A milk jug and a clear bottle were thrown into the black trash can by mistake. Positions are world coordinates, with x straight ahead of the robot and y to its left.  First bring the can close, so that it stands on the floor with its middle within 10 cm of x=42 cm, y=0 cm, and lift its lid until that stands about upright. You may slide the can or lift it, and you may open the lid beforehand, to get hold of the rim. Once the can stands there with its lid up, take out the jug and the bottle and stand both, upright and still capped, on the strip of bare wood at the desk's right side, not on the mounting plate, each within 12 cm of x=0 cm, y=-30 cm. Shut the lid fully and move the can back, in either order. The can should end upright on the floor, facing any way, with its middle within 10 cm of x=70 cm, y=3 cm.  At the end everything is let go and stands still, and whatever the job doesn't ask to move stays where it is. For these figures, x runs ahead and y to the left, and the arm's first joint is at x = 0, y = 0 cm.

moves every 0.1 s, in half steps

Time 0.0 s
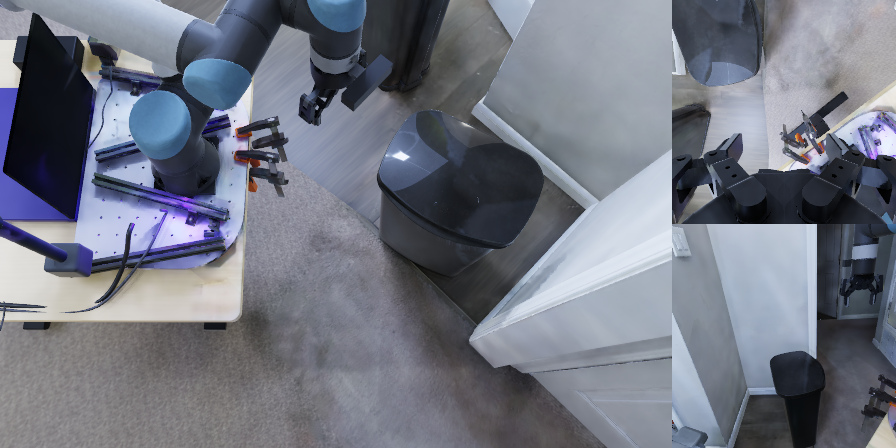C573 R502727370497600501435499424085

R510512493503500497500
R519524488507498496500
R542552473515496490500
R557572463522494485500
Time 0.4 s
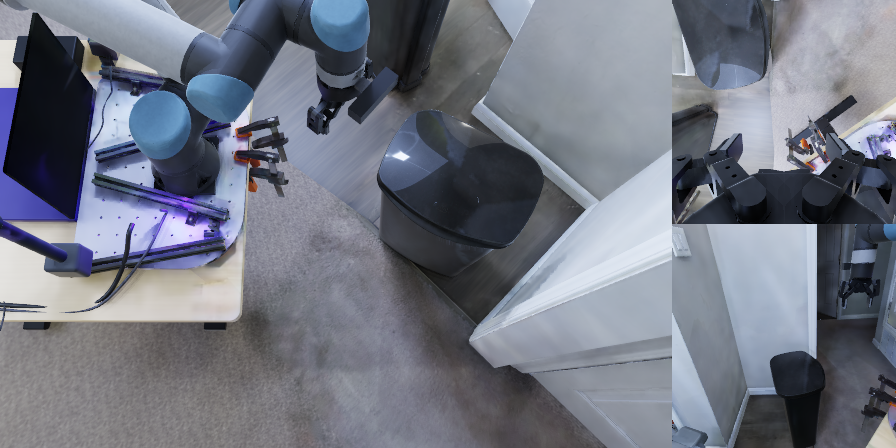C573 R507733367502600507436507423085

R574596449529492481500
R581606444531492479500
R585612443532492478500
R586612444532492478500
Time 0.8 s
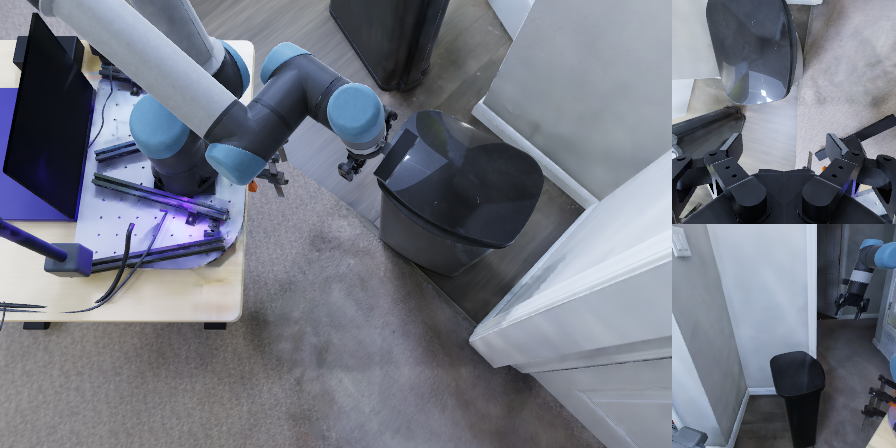C573 R523751356515595526443530423085

R586612444535490478500
R585612443533490479500
R583612444532492478500
R583612444532492478500
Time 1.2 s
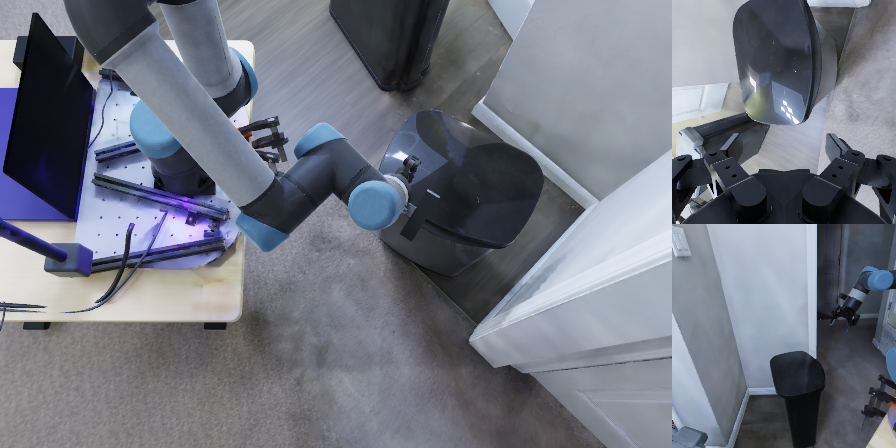C573 R537769347525587544452550428085

R581616450532492478500
R578620453531492479500
R571628466525494482500
R564634473522494485500
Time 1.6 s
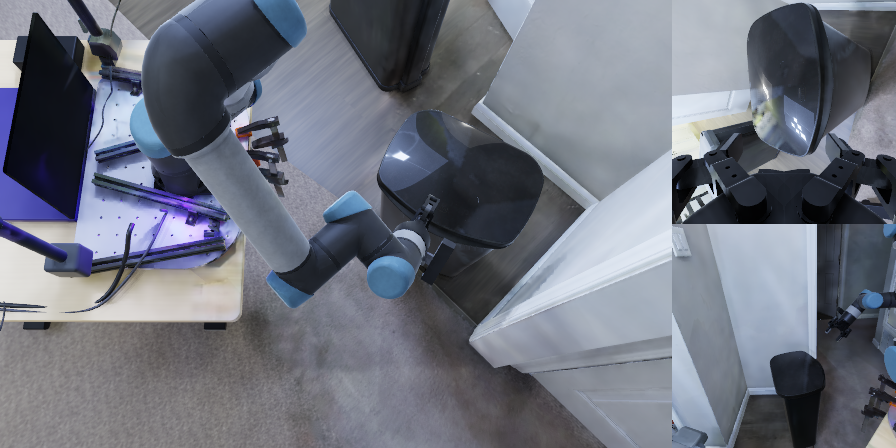C573 R553793338534571561464570438085

R551640490517496488500
R542644499514496491500
R529630511508498494500
R522614515
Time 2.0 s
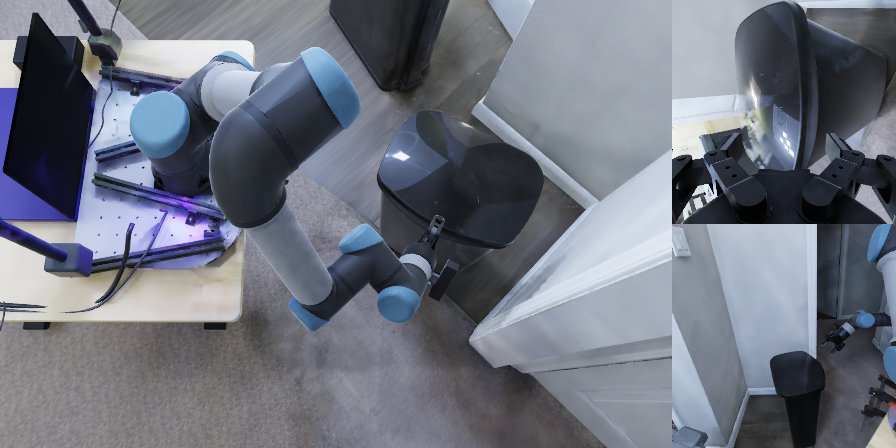C573 R561818337536565567470576443085

R510580518
R506558514
R502528510
R500514506
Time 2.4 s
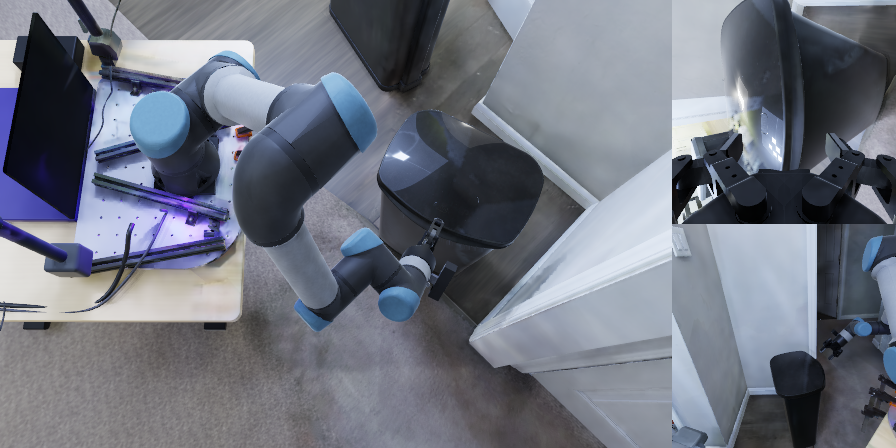C573 R562827339536565567470576443085

R499502504
R499502504
R499502504
R497502503
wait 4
R505510513
R509520522
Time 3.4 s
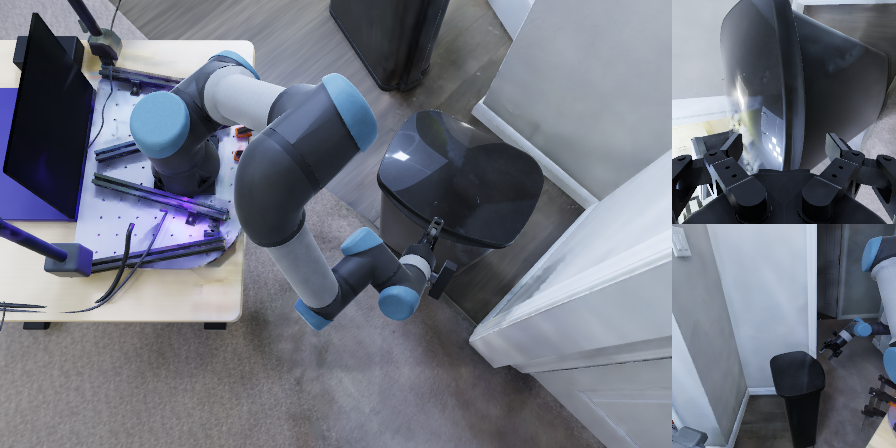C573 R563828340536564567470577443085

R518536542500504500500
R523544552
R526548557
R525546552
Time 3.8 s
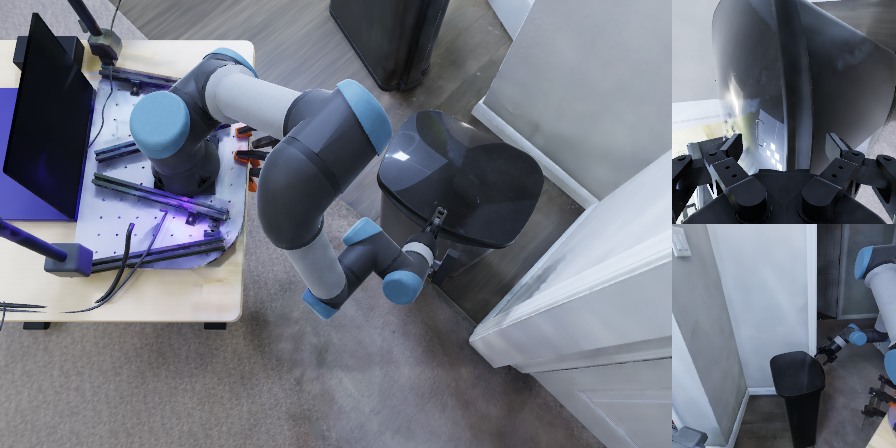C573 R566836349537564567469577444085

R521522539
R518500531499500501500
R513464521496500502500
R513442518493500502500
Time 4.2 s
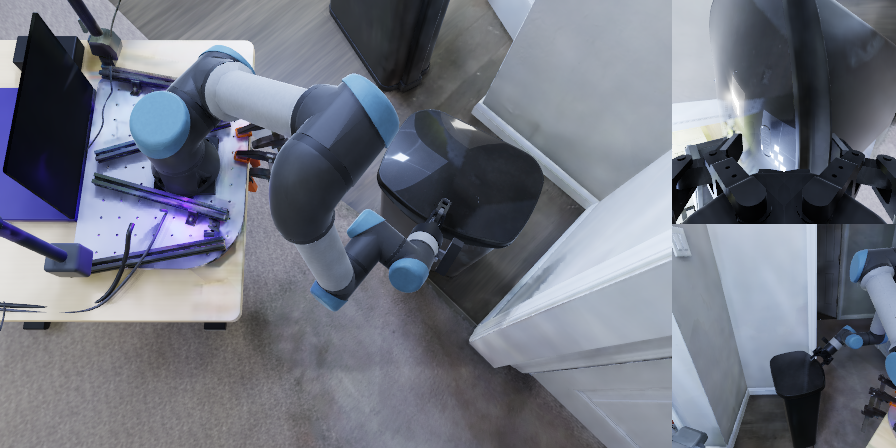C573 R569835355537565566468576443085

R515408517489500503490
R515390519486500506490
R521374531483500509482
R524372539480500509492
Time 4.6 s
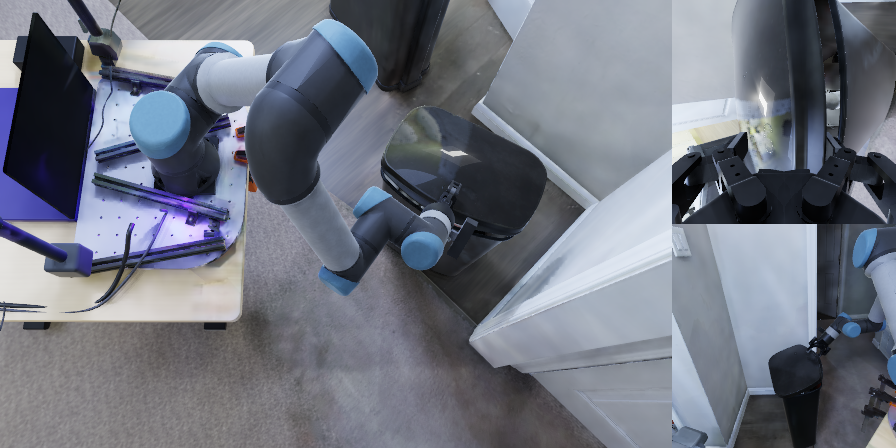C573 R571819358534571561465570438075

R533374553479500510485
R536378561476500511493
R541384572478500512485
R544390578476500511492
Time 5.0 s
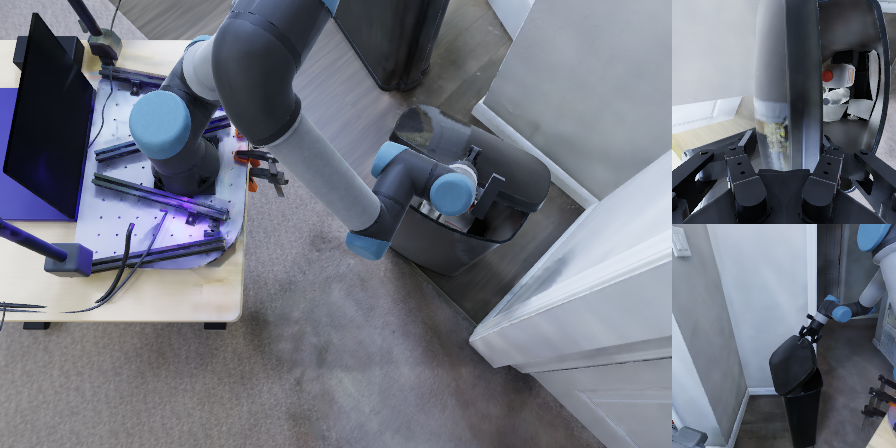C573 R578796371527582550459557428056

R550400586476500511486
R556408592475500512493
R561420599475500512488
R561428602475500512494
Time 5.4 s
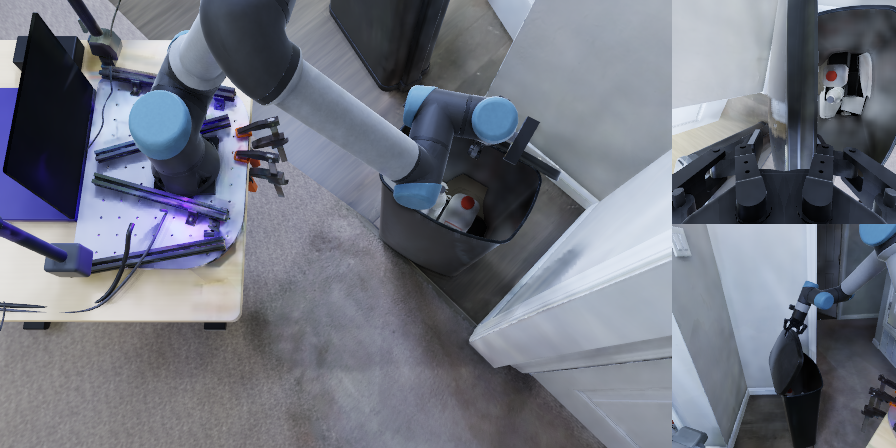C573 R588781388520591536455541421043

R559442603476500511492
R559454603476500511500
R556472600479500510500
R555480596479500510500
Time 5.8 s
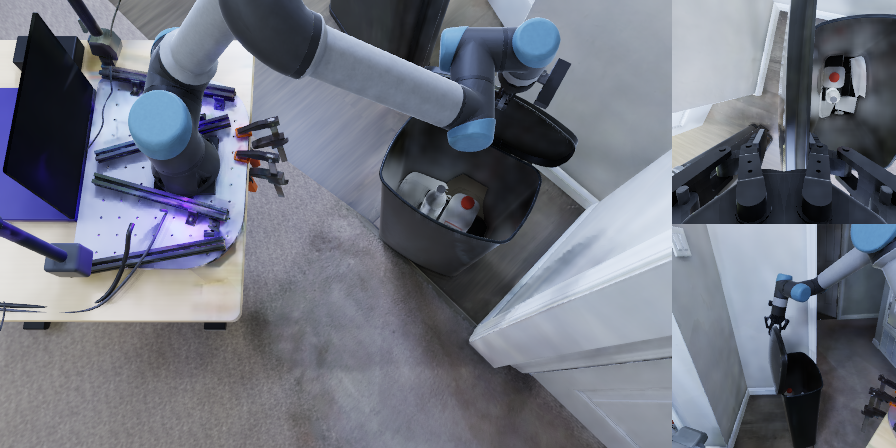C573 R598773407513597523453526416037

R549490588482500510500
R546494582483500509500
R541500572487500507500
R540502568489500506500
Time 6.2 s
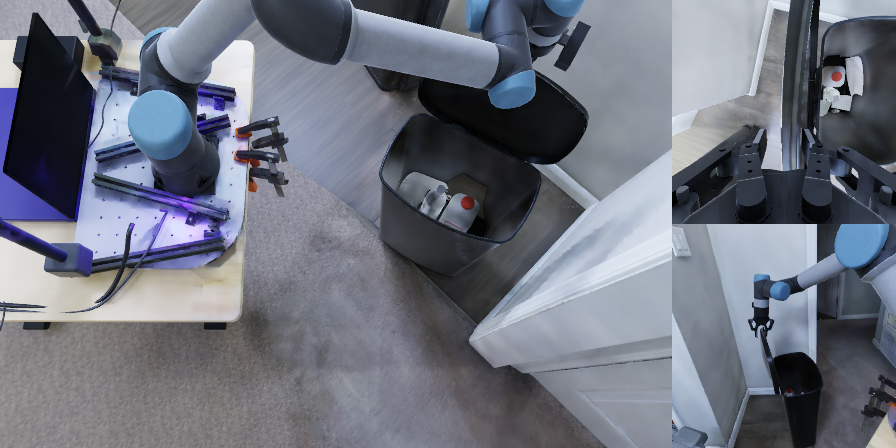C573 R607773422507599513452515414037

R527490545492500503500
R515476528493500502500
R502448504
R497428494
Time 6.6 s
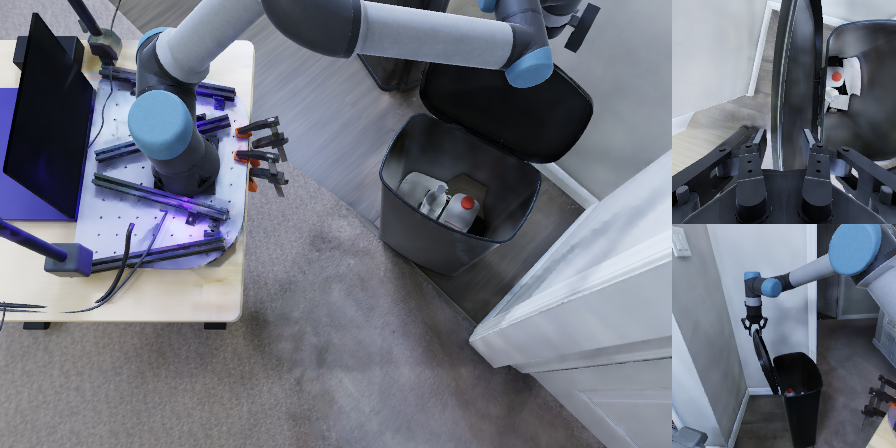C573 R609768426505599510452511413037

R487434473499500501506
R481450459497500500506
R466480432494500500510
R454498412493500502500
